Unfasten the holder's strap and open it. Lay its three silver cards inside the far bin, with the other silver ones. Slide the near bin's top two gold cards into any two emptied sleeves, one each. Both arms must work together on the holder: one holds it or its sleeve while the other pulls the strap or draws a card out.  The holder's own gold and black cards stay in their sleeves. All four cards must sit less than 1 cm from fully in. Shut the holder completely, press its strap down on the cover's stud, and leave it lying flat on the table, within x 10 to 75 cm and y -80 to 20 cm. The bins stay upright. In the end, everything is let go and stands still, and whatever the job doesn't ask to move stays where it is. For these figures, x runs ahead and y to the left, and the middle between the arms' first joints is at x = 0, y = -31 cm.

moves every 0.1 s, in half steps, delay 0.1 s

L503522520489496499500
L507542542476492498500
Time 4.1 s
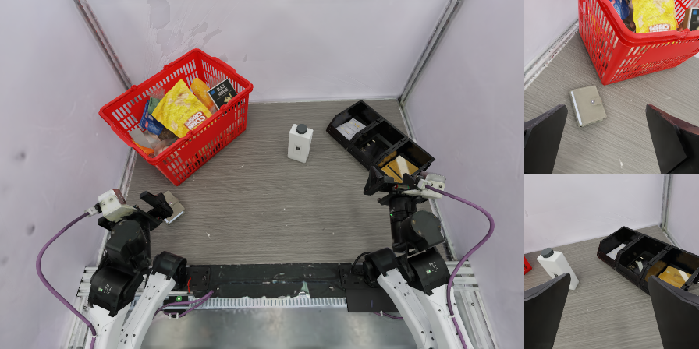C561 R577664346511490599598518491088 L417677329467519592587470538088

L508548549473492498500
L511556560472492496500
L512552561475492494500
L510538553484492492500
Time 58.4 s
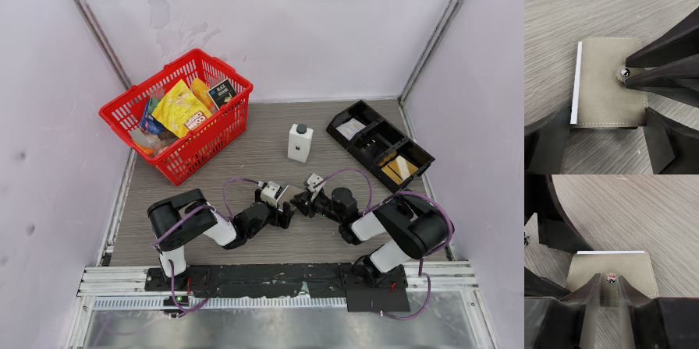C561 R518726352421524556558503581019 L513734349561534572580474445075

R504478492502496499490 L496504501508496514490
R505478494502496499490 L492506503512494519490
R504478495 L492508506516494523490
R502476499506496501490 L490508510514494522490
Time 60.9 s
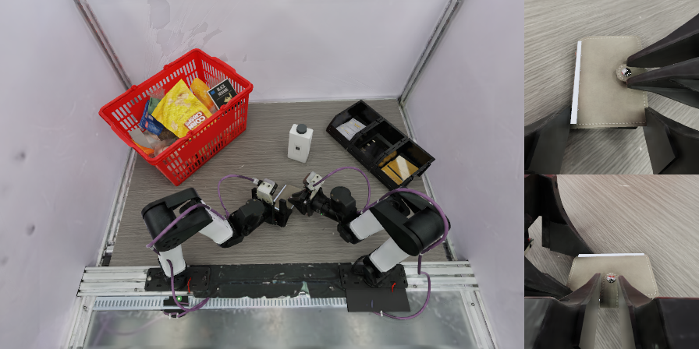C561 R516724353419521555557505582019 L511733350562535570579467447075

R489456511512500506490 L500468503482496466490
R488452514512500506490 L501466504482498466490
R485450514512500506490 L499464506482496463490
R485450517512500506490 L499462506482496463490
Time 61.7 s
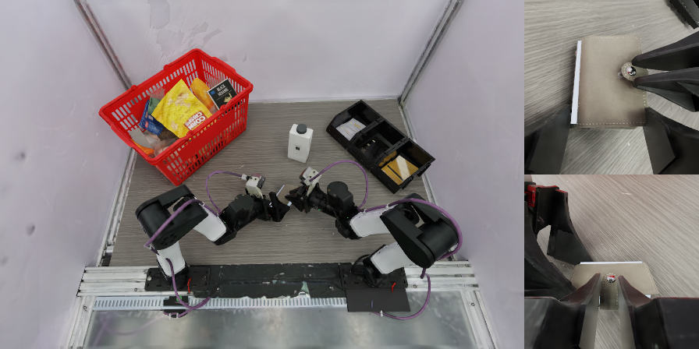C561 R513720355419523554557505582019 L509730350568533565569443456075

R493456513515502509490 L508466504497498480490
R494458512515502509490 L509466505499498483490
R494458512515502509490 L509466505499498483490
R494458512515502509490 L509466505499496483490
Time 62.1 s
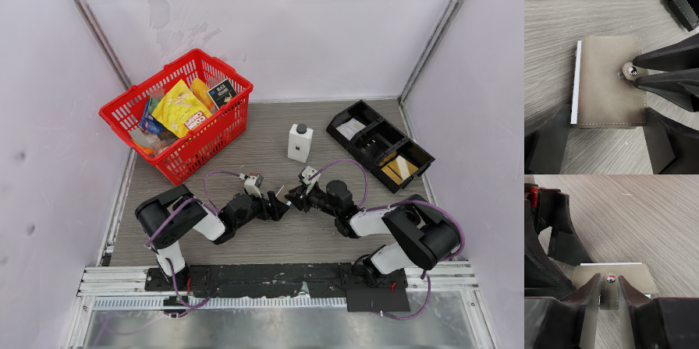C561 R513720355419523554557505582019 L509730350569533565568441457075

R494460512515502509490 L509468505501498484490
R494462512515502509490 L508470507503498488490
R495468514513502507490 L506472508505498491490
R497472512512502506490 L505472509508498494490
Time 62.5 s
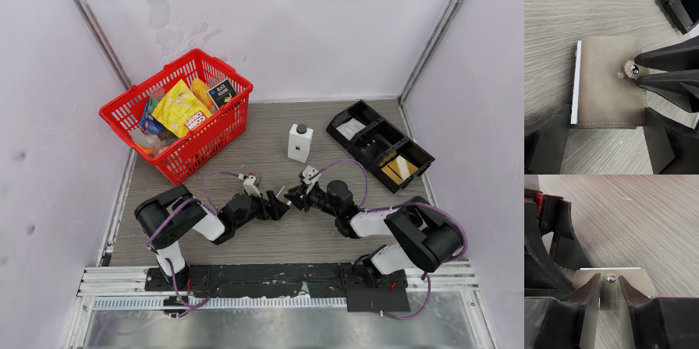C561 R513717355419520555557504582019 L510729350570532564566436460075

R499480511509502505490 L505476509509498495490
R499486508507502502490 L506480508508500497490
R499492506 L506486505506500498490
R498494504 L505488504506502498490
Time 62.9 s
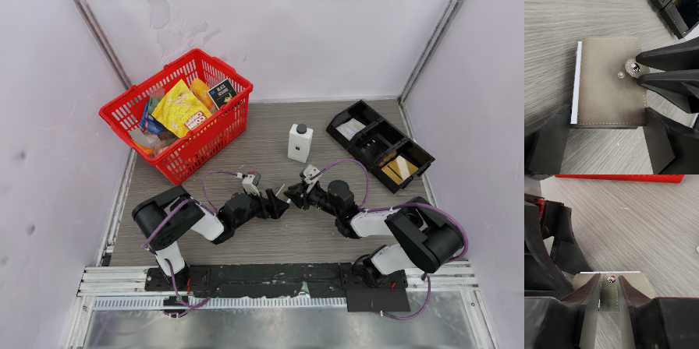C561 R512715355419517556557503582019 L509728351569530565566436460075

R501496504 L505490504
R501496504 L507490502
L507492502
L507494499
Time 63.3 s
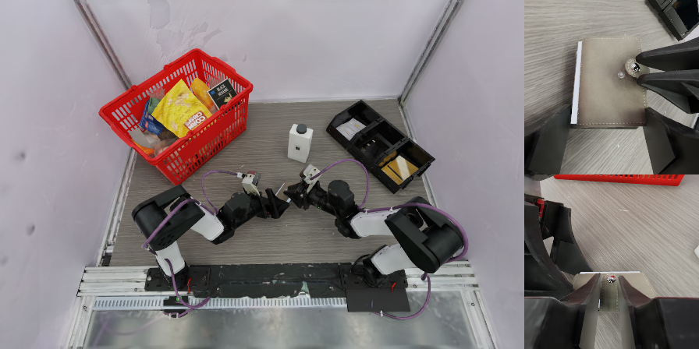C561 R512715356419516556557502582019 L509727351569529566566436460075

L506494501
L507496499
L506496501
L506496498
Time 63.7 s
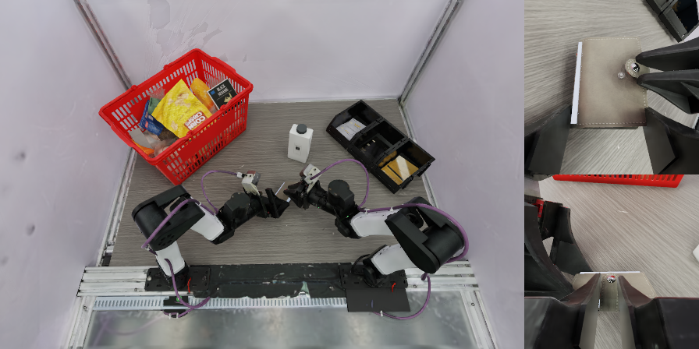C561 R512714356419516556557502582019 L509727352569529567566437459075

R499504498 L504498499
R499504498 L504498499
R500504497
R502504499
R502504499
R502506499497500500514
R500504497497498500506
R500506497
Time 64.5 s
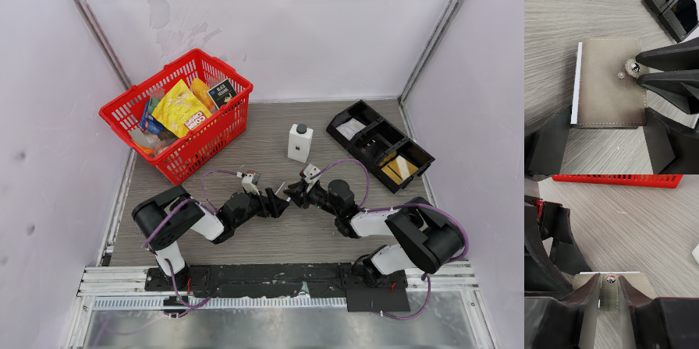C561 R513714357420515559559501580029 L510725352570527566565436458075

R496508488497494500500 L496508498
R493508485497492500500 L490516497496498505490
R495508486497492500500 L490518497496496505490
R496508488497492500500 L490518497495496506490
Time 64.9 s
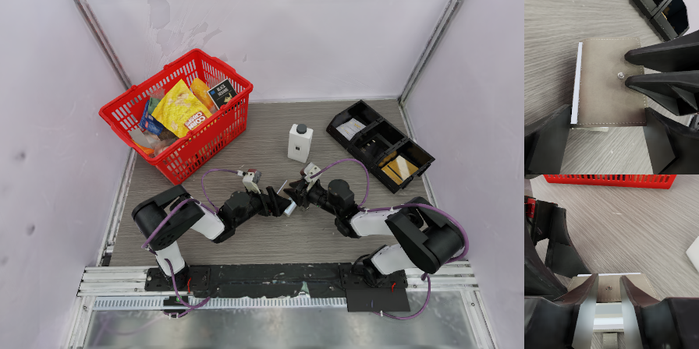C561 R513714358421515559560501580025 L511724352571525566563435457075

R497508490497494500517 L490518497495498506490
R497508490497494500517 L492518496496498505490
R498508491497496500513 L492518496496498505490
R501508494 L492516496496498505490
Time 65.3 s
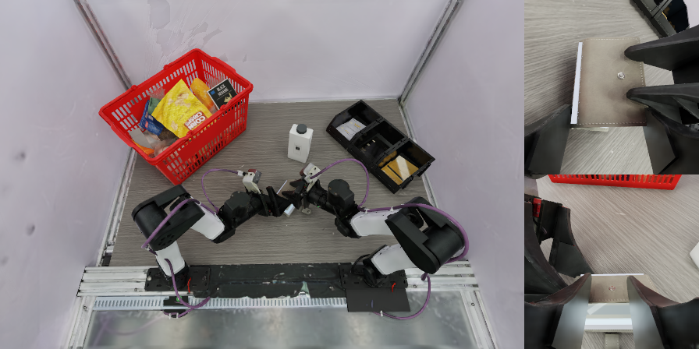C561 R512714357419515557558501581041 L511724352571525566563435457075

R501508494 L492516496496498505490
R502506496 L493514498
R500506497 L493510498
R502504499 L496508498
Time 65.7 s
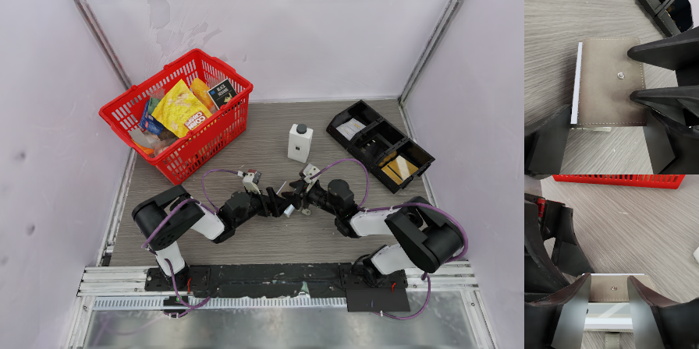C561 R512714356418515556556502583041 L510725352570527566564436458075

R509502498 L499512496505500514490
R513496497 L504514495514500525490
R516494498 L508518494523500536490
R519488498 L512516496529502541490
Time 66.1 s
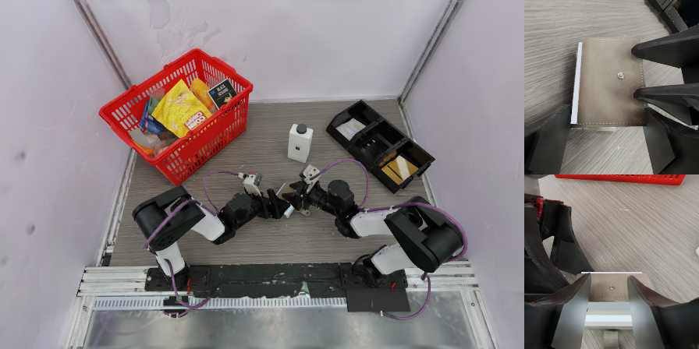C561 R513715356418516555557502582041 L510729350567531567570443457075

R528492496497502492494 L512510503533500543490
R537502492492502486494 L514504512535500541490
R547512489487500477488 L514506515534498544490
R551522488484500469492 L511512514534498544490
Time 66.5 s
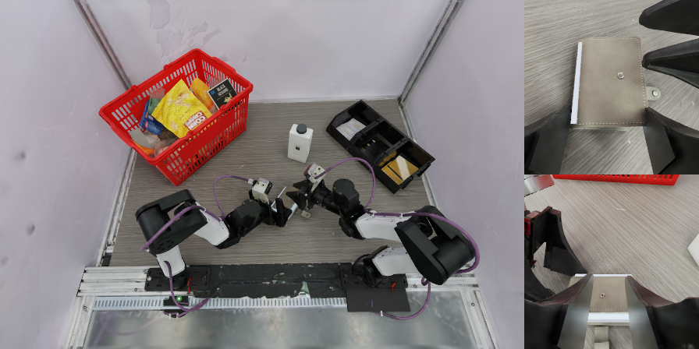C561 R516713355419518556557502582035 L511731348563534570577461450075

R553532487480498465487 L508516514533498546490
R551532488480498465492 L507518515533498546490
R544534489484496472484 L505514516529498541490
R537538489487496480489 L505512516526496533490
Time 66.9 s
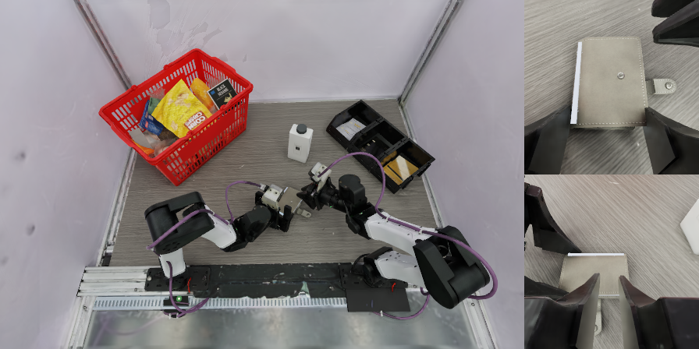C561 R524716354423532555558500581020 L513734348557536574582484445075

R525534490491496485492 L502510516520496525490
R518528494495496491488 L499508516513496517490
R512526496498496494488 L499504516509496511490
R512526496499498496495 L500502513505498506490
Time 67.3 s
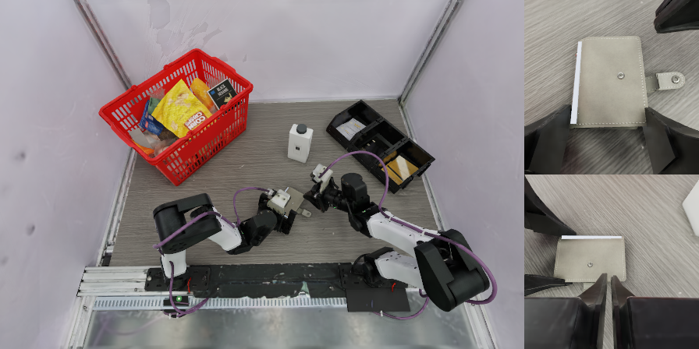C561 R528721353425539553558500582003 L513736348553535577583497444075

R510524497 L501502512504498505490
R507514499 L501502512504496505490
R506510505 L501500512504496505490
R505506506 L501500512
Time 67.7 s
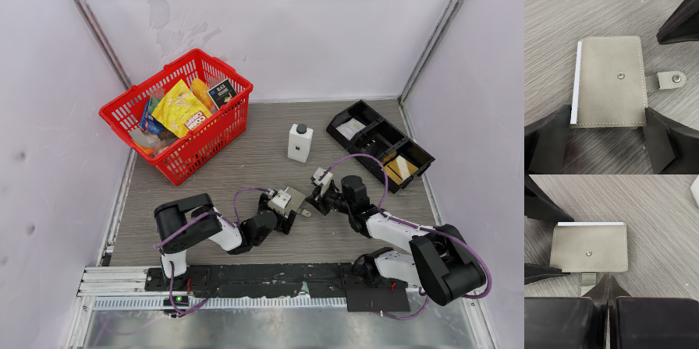C561 R530725352426542552558501582000 L513736348553535577583499444075

R502500506 L501500507
R501494504 L499500506
R501492504506498501500
R501494504
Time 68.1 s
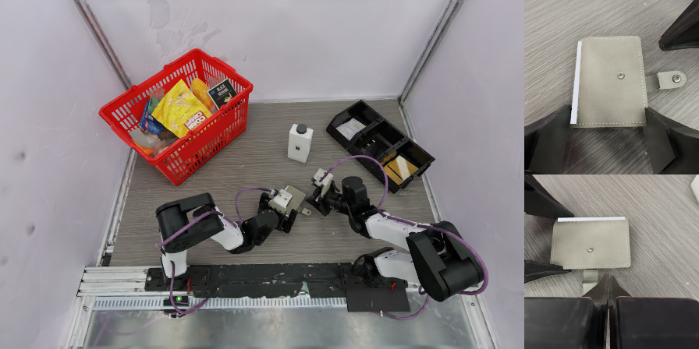C561 R530727352426542552557501582000 L513736349552535578583501445075

R501494504
R500494503
R500496503
R500496503
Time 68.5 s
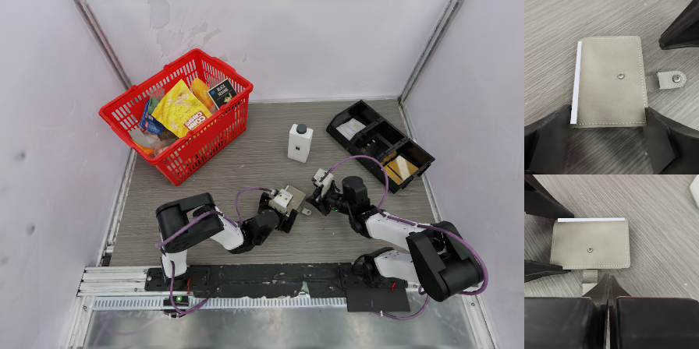C561 R530726352425541552557500582000 L513736349551535578583501445075

hold
hold
hold
R500518503 L500500500498500501514
R500536503500496500500
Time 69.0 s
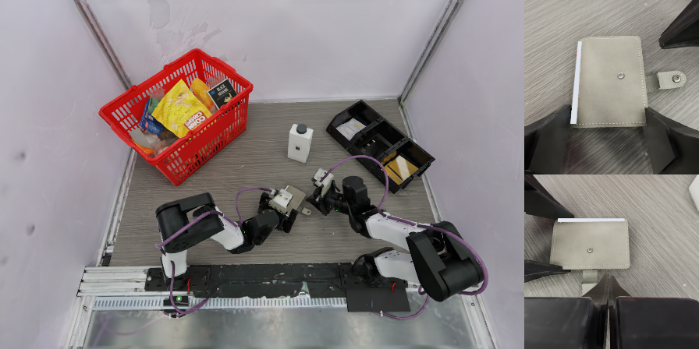C561 R530726353425541552557499582000 L513736349551535578583501445075

R498548504 L502498499500500500508
R495550504 L505494496
R487526510505496504500 L505494494
R482508516508498504500 L505494494
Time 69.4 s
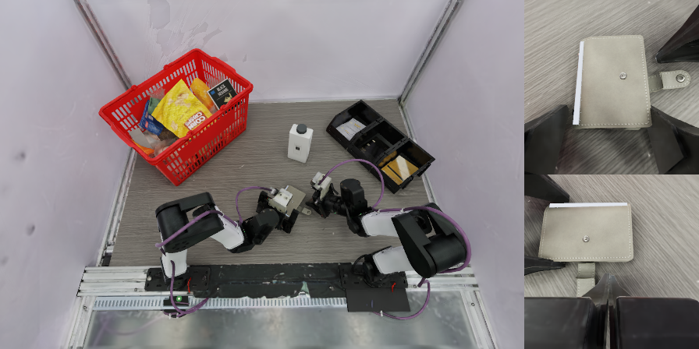C561 R530734352425544550556501583000 L513736350550536579584502446084

R475496517508498504500 L505494494
R472492516507498502500 L505494494
R478494514 L505494494
R481490517 L505494494
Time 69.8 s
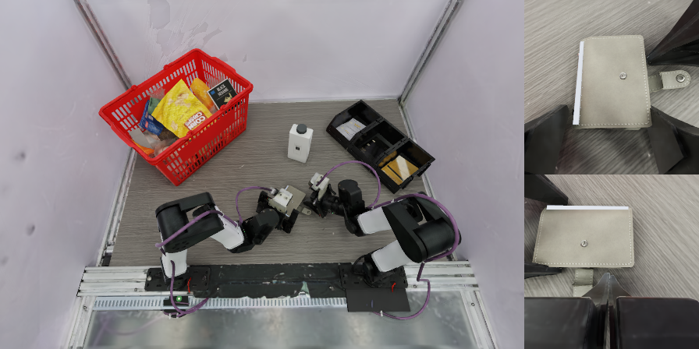C561 R528736353424542549554500584000 L513736350550536579584502446084

R484484522 L505494496
R484482522 L503494498
R486482518 L503494498
R490480513 L503496498
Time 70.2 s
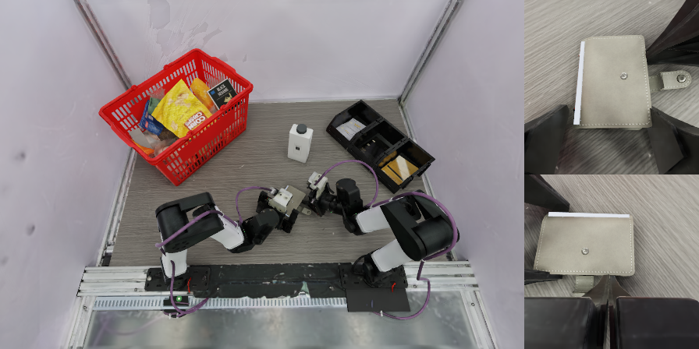C561 R527735355423541550554499584000 L513736350550536579584502446084

R491478512 L503496498
R492480509 L502496499
R492486509 L502496499
R493494508494504499500 L502496499
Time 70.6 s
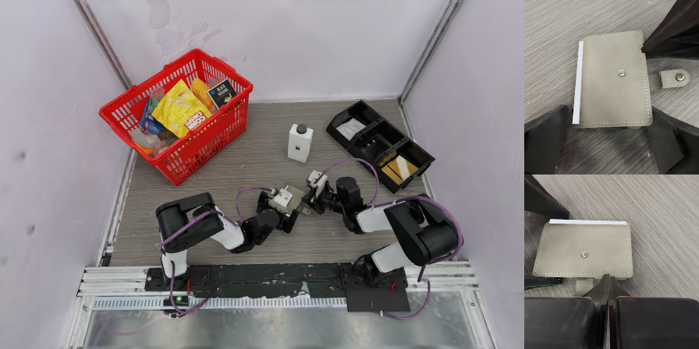C561 R527732355423539550554497584000 L513736350550536579584502446084

R495498506494504499500 L502496499
R495496506494504499500 L503496500
R493496508496504501500 L501496502
R495496506 L501496502
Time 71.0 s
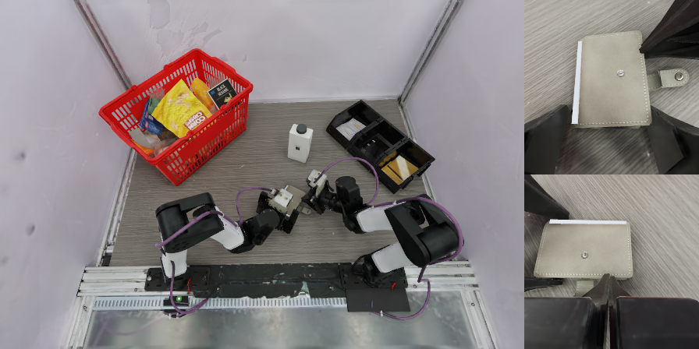C561 R526732356424540550554498584000 L513736349550536579584502446084

R495496504 L501496502
hold
hold
hold
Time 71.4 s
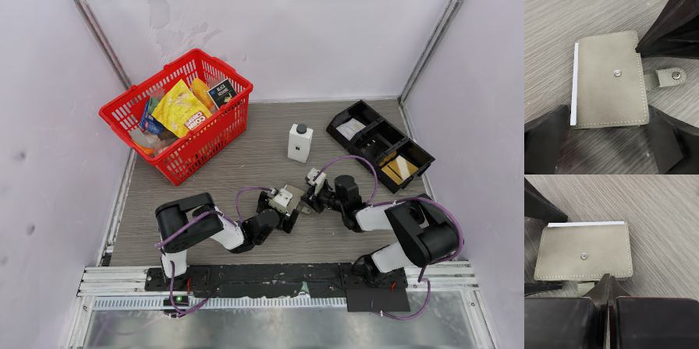C561 R526732356424541551556500583000 L513736349550536579584502446084

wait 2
R505502494
R509504488502496499500
R509510488
R509518488
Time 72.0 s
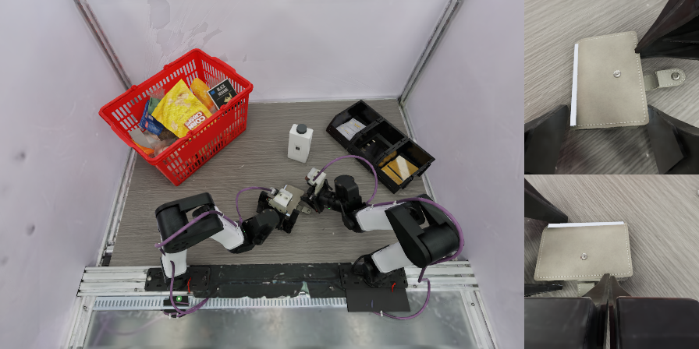C561 R526731356424540551556499583000 L513735350550535579584502446084

R500522490
R494522492
R489516496
R487504503
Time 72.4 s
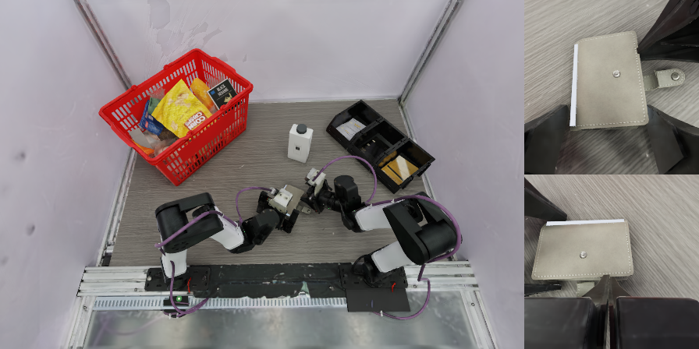C561 R525733356424542550555501583000 L513735350551535579584501446084

R485492509
R484482515
R484482515
R483482513
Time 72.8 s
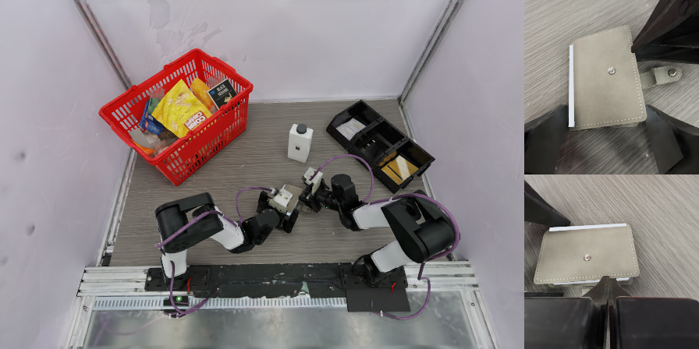C561 R523732357423541550554499584000 L513735349551535579584501445084

R488488507
R495494504
hold
R503504498
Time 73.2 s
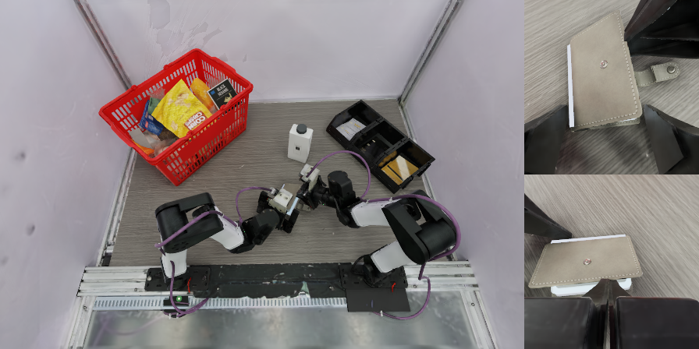C561 R521729358423540550554499584000 L513735350551535579584501446084

R504502499
hold
hold
hold
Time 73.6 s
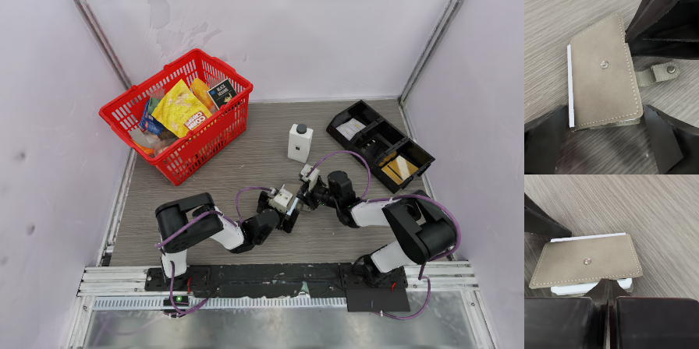C561 R521730358423541549554499584000 L513735349551535579584501446084

hold
L486496475
L470492452
L454486437497498500494
L443482436496494498494
R487488503500496500500 L425478465488482497460
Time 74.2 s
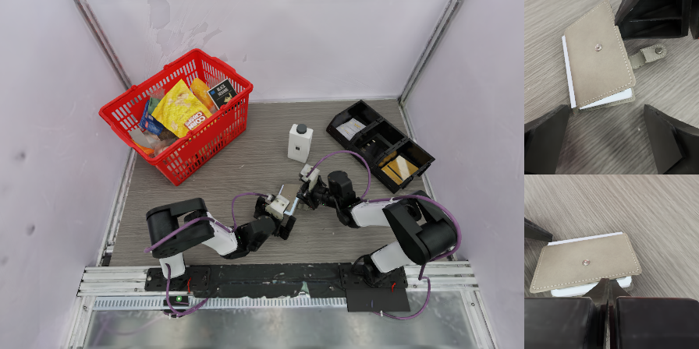C561 R521730358423541550554499584000 L510732341555534576581499442079

R475472507500490500500 L403484486480472500461
R467464510500488500500 L400492501475468504471
R459456512501488502500 L392508520473468508474
R454462505500490500500 L384530534473470514477
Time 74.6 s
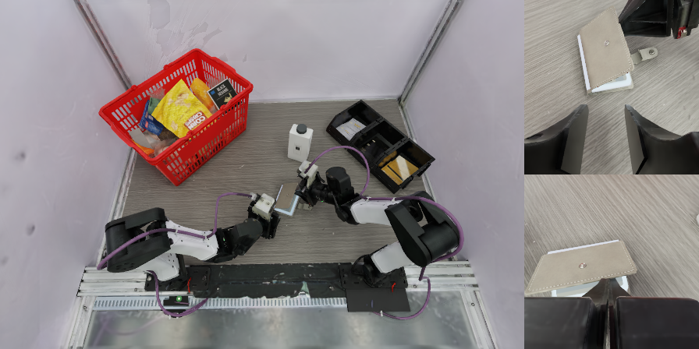C561 R519726361423541549553499585000 L503723338553533578584489448037

R456472501497492500500 L386548535473474518483
R455480507 L396552535472480516481
R455486514 L409546535474486512483
R453492518 L412544543475488510490
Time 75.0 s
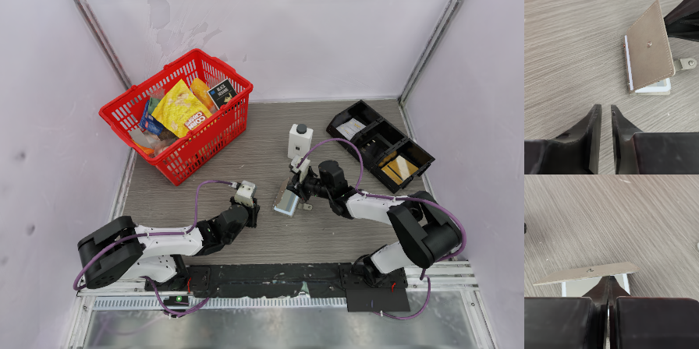C561 R511719362420539546549498587000 L487722348540541582592484463000

R444508526495502496500 L437540523480494510500
R438518531495502496500 L464538503484502512500
R434532533495502496500 L488534484487508513500
R436540535 L491530485490506510500
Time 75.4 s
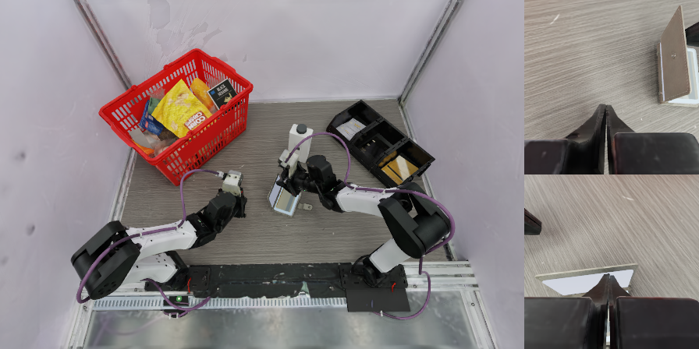C561 R502720365420541544548499588000 L480724352537546581593482468000

R460518523 L490526487493504511500
R482490516 L490524490493502511500
R518462497504502502514 L488524491495500509500
R542448483503500500507 L491520495496500508500
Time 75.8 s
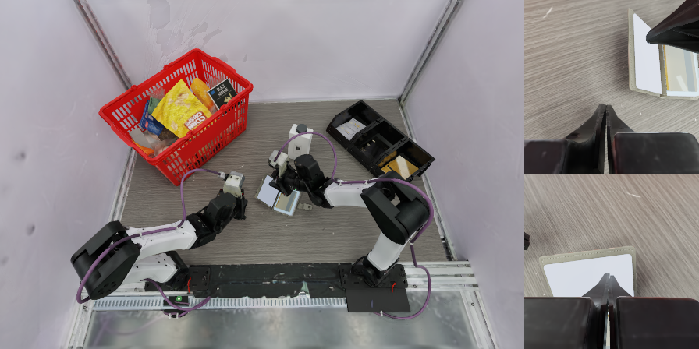C561 R499724366421544543548500587001 L480726351537548579593483466000

R547452476502500499506 L492514496496500505500
R563490461495496491510 L496510498
R572536447488492481514 L498504501
R580568433482490473511
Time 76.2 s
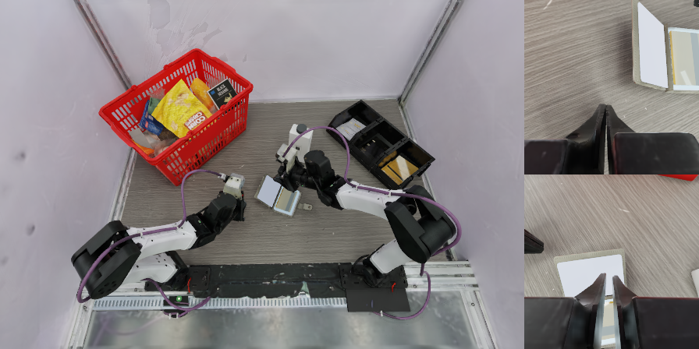C561 R505714364422541546550498587018 L479727350536550578593485466000

R566560441484490477500
R554548448488490481509 L501496502
R544544456491490485509 L501496502
R541548458490490487506 L501496502
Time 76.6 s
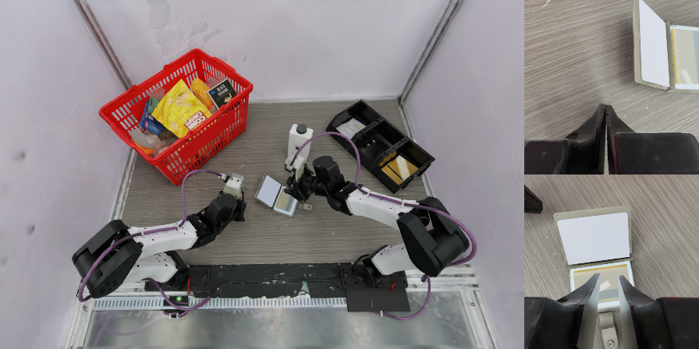C561 R514719358425550543548498587027 L479728350536551578593485466000

R537544463491490489500 L501496502
R531538468493490491500 L501496502
R522534476495492494500 L501496502
R514532479496492495500 L501496502
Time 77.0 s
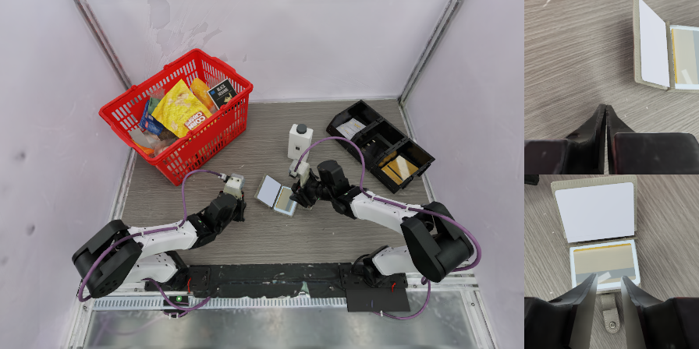C561 R518723355426554541547498588027 L479728350536551578593485466000

R511534481496492498500 L501496502
R509534485496494498500 L501496502
R507534489497494500500 L501496502
R504528492 L501496502
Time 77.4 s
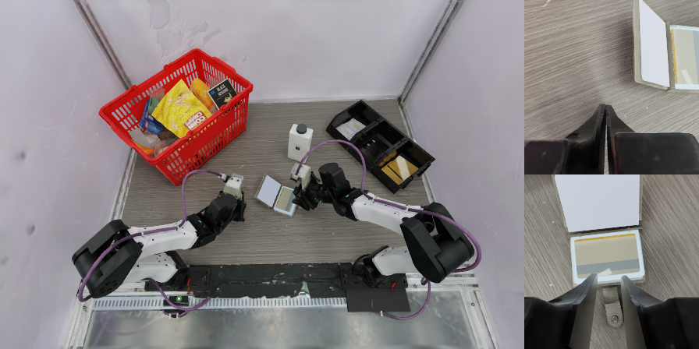C561 R520726353427556539547499588027 L479728350536551578593485466000

R502524493 L501496502
R501518494 L501496502
R501516494 L501496502
R501516494 L501496502
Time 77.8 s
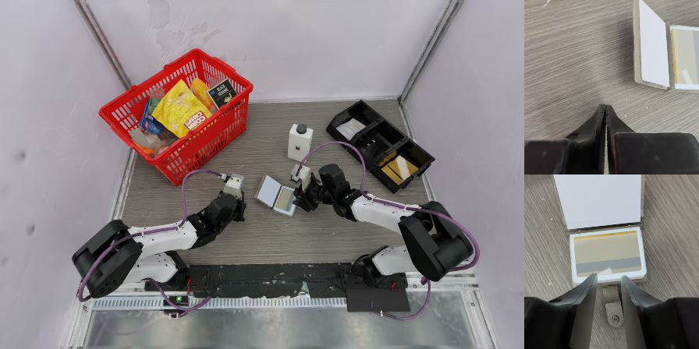C561 R520727353427556539546499589027 L479728350536551578593485466000

R501516494 L501496502
R501516494 L501496502
R500508497
hold
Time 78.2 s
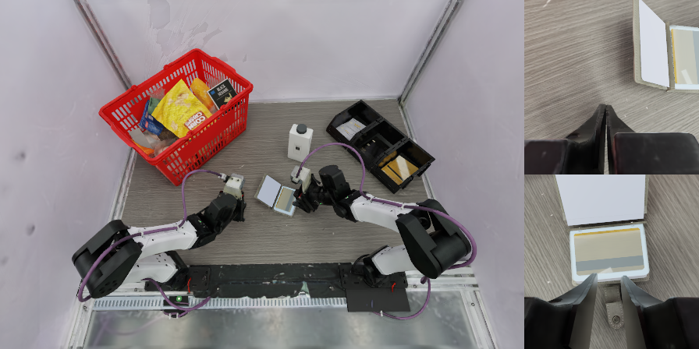C561 R520729352426557537545500589027 L479728350536551578593485466000

hold
hold
hold
hold
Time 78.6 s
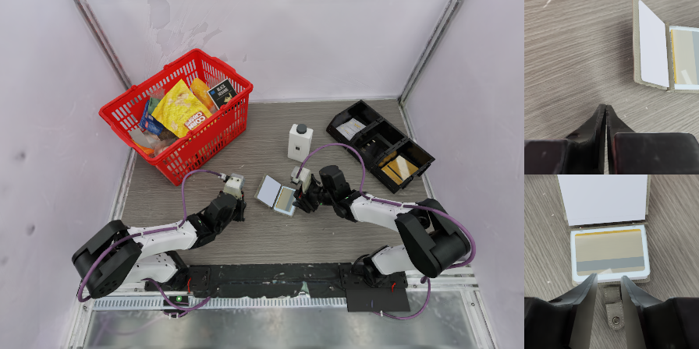C561 R520729352426556537544499590027 L479728350536550578593485466000

L525470503500494500500
L549440505500488500500
L569432520502484499500
L569446530500482500500
L543502543495482506500
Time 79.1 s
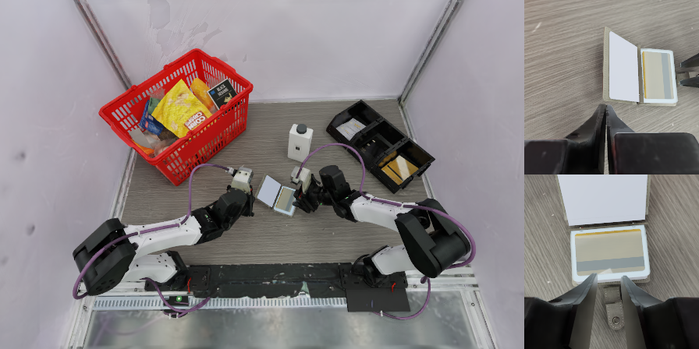C561 R520729352426556537544499590027 L491715353538546581593482467000

L527540548491486512500
L511552537493490508500
L500548530500492503500
L490540526503494498500
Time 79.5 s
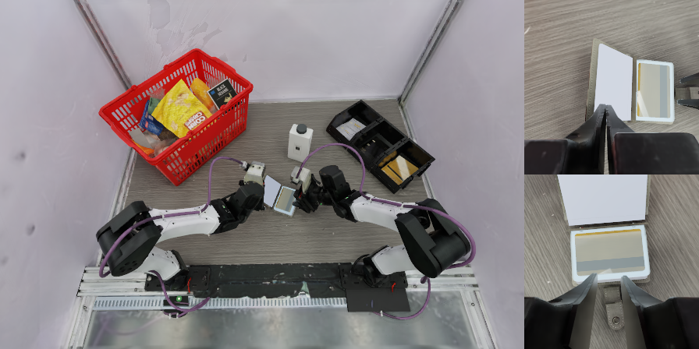C561 R520729352426556537544499590027 L494723357530552580595487472000

L482542522504496495500
L471556515
L470564510
L481558507
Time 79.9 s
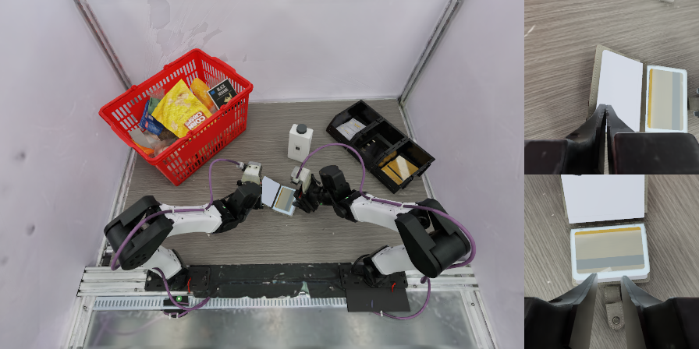C561 R520729352426556537544499590027 L491727360529551581596485475000

L489550506
L495540504
L497536500
L497526500
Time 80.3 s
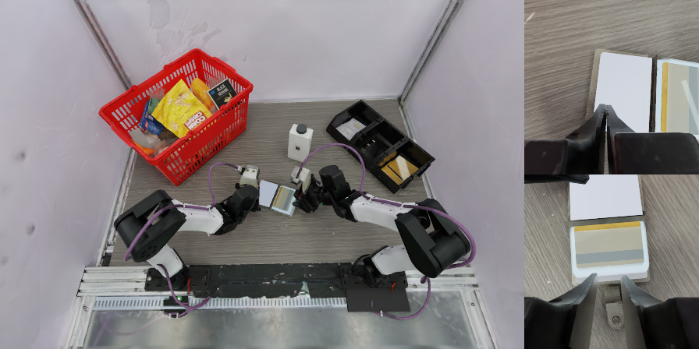C561 R520729352426556537544499590027 L490734361529551581596485475000

L496520498
L488502504
L482488509
L471480518
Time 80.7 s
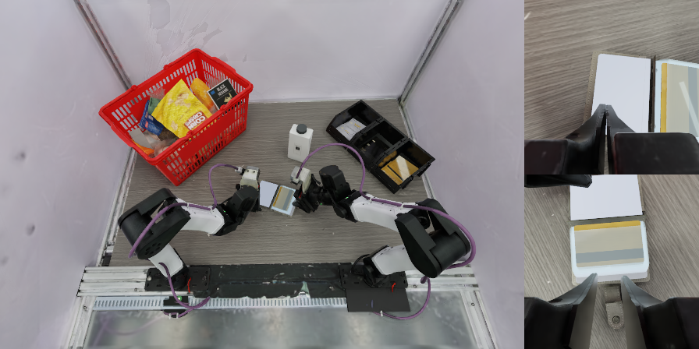C561 R520729352426556537544499590027 L490734362529550582596485475000

L467472523
L477480516
L488494507498506504500
L502502499498508504500
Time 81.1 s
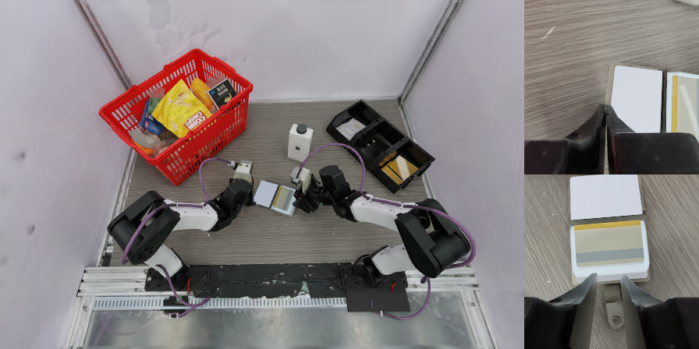C561 R520729352426556537544500590027 L485730365528549582596484477000

L504502499500506503500
hold
hold
R501502502502496499500 L500506503
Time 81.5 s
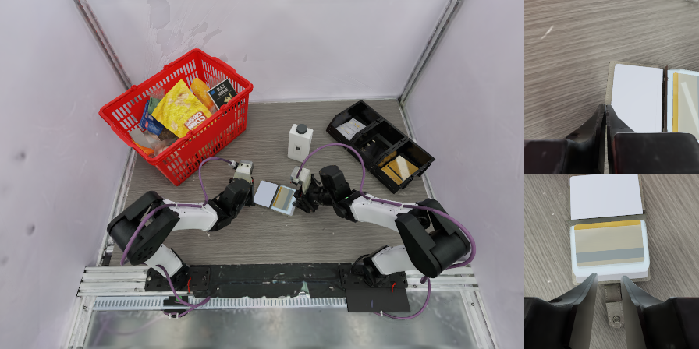C561 R520729352426556537544500590027 L485730365529550582596485475000

R501506502502494499500 L498514507
R501508502500490500500 L495520509
R500510500500488500500 L494524512
R496508498500486500500 L495522509
